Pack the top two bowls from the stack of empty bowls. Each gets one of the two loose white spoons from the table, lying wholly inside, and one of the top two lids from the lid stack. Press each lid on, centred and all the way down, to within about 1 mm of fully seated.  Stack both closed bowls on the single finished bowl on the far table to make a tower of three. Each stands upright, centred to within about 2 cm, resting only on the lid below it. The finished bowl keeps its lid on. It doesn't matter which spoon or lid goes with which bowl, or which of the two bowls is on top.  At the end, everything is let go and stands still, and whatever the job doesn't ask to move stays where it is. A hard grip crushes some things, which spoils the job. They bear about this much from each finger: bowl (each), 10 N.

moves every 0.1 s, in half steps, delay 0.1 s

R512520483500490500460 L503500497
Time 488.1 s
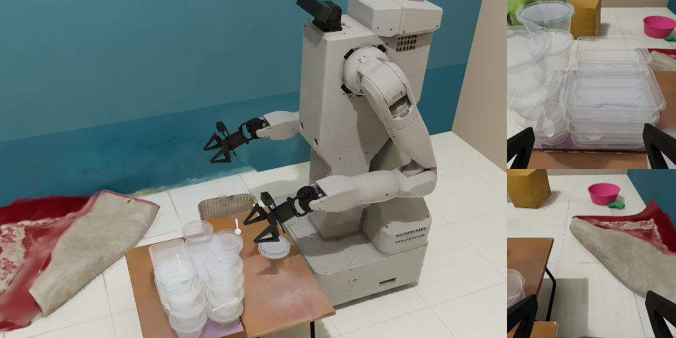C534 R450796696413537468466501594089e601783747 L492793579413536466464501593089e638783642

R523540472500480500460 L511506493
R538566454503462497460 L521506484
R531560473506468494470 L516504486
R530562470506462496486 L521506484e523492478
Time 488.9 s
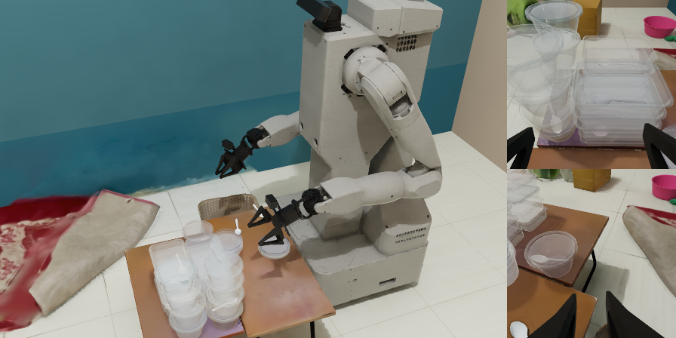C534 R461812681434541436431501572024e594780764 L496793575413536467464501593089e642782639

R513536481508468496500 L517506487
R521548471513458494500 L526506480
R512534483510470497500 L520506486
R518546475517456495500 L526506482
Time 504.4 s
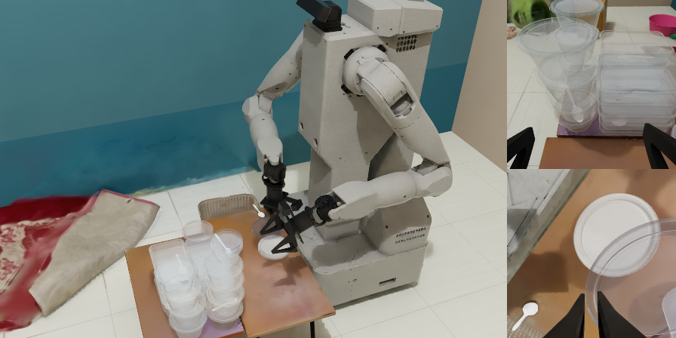C534 R512829639501600500451500413011e503775747 L506793567413536466464501593089e649778636

R371462457
R388466457e435456457
R400470459e434452459
R410478467
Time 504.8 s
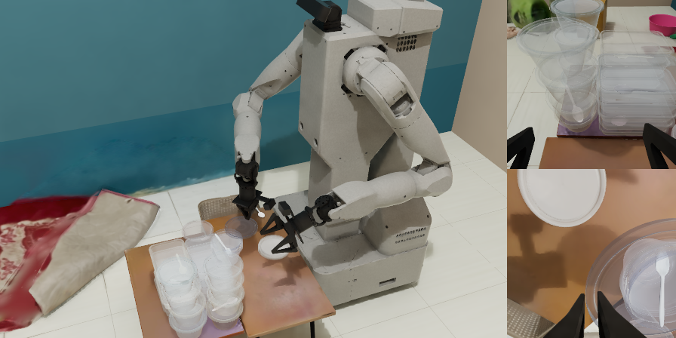C534 R489823632501600500450501413011e493770741 L506793567413536466464501593089e649778636

R427490473
R468508484
R494522494e484486492
R505522498e482482498
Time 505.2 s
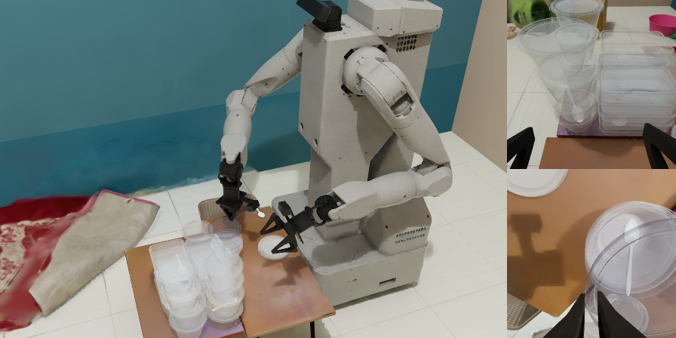C534 R477822628500600499450499413011e487765736 L506793567413536466464501593089e649778636

R499514502
R484500496
R484500496
R492502497
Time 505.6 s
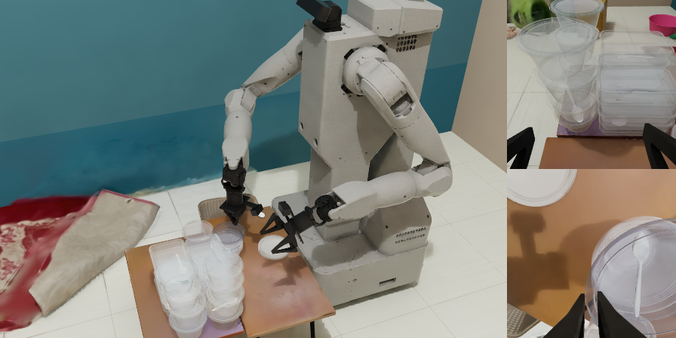C534 R479826628501600500451500413011e486764736 L506793567413536466464501593089e649778636

R496500499e488488498
R496498499e487488500
R490494498
R494496498
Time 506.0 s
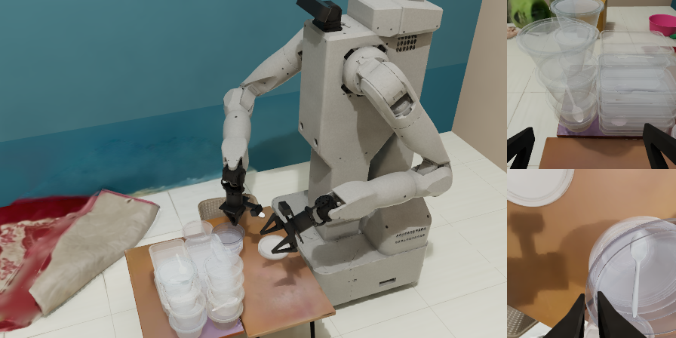C534 R479826628501600500451500413011e485763735 L506793567413536466464501593089e649778636

R496498499
hold
R496498501
R496498501
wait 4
R500508500
R500514500
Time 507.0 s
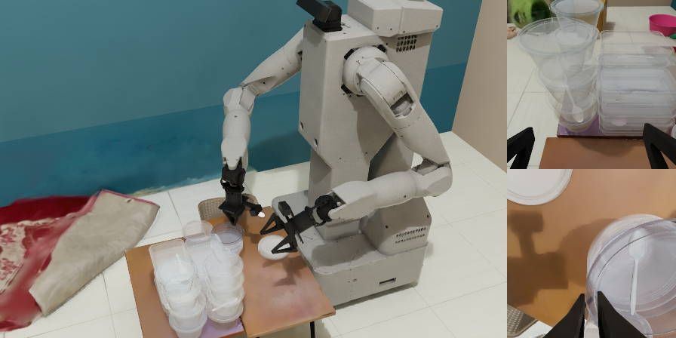C534 R478826627500600499451500413011e484763735 L506793567413536466464501593089e649778636

R501522503
R504524501
R506522502e496498499
R506520502e494496498
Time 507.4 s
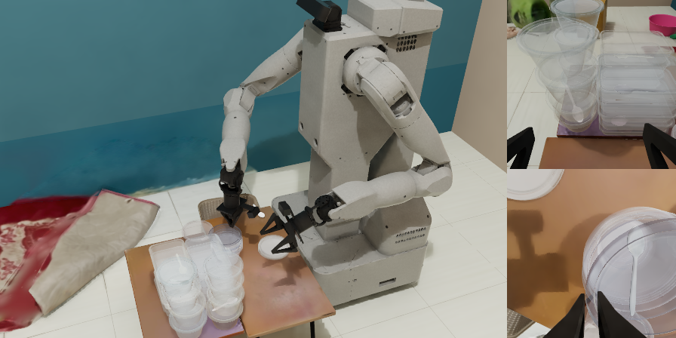C534 R477829627500600499450499413011e484763735 L506793567413536466464501593089e649778636

R506514502
R499506497
R500504500500500500515
R502502501501500498515
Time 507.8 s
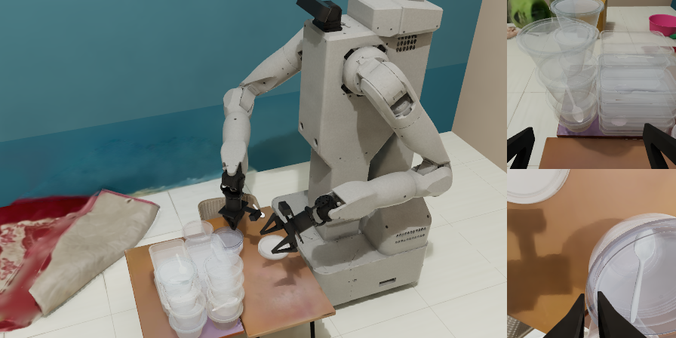C534 R478832628500600500451500413013e484763736 L506793567413536466464501593089e649778636

R503502499501500498510
R504502499
hold
hold
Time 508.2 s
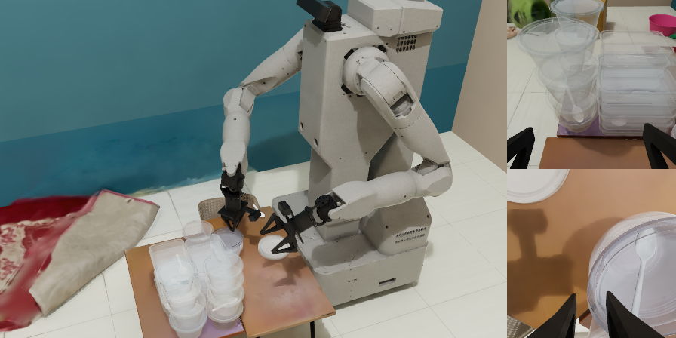C534 R478832629500600500450500413025e484762735 L506793567413536466464501593089e649778636

R501490498
R499480496
R491478484
R483476470
R477482453e482482457
R473490445e481484446
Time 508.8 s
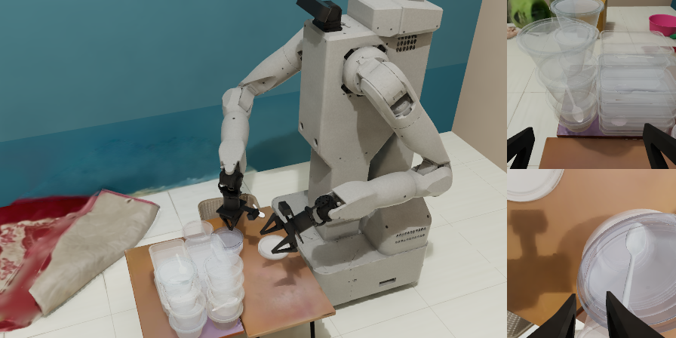C534 R476829626501600500450501413025e483761733 L506793567413536466464501593089e649778636

R471496451
R480504461
R496510482
R503516497
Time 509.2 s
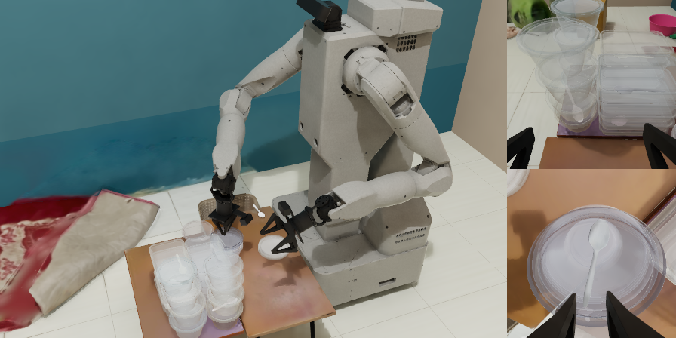C534 R470828618500600500450500414025e481759725 L506793567413536466464501593089e649778636

R508516507
R511518510
R509518510
R506516506
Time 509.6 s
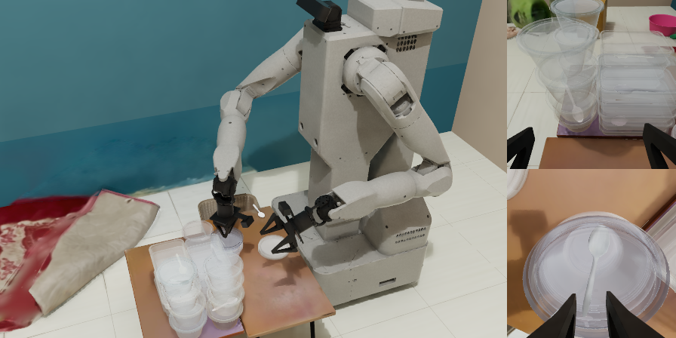C534 R472830617500600499450500413025e482760724 L506793567413536466464501593089e649778636

R502516505
R501516504
R501516504
R503516503
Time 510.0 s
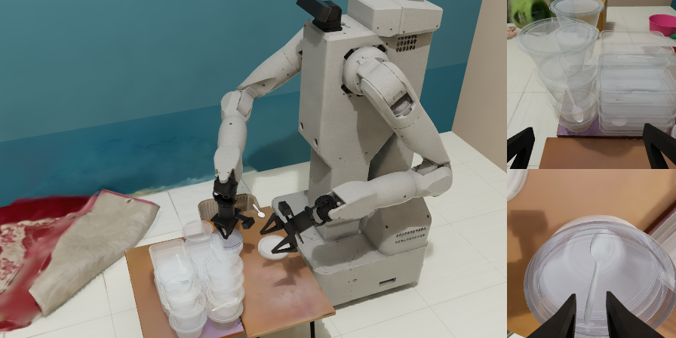C534 R472832618500600499450499413025e482761725 L506793567413536466464501593089e649778636

R502502505
R504486506
R511472517
R518468532
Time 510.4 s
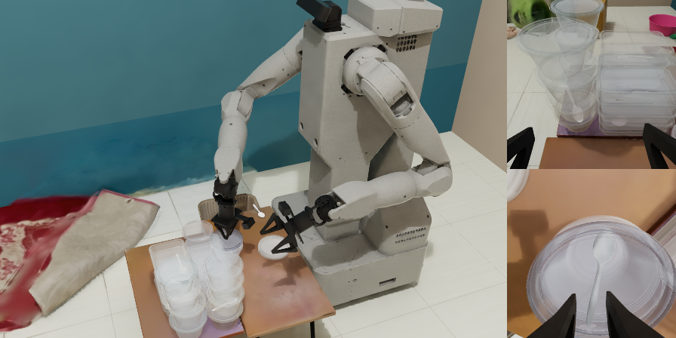C534 R473832618501600499450500413025e482761726 L506793567413536466464501593089e649778636

R518476543
R516488549e489484549
R514504537e491488535
R510510525
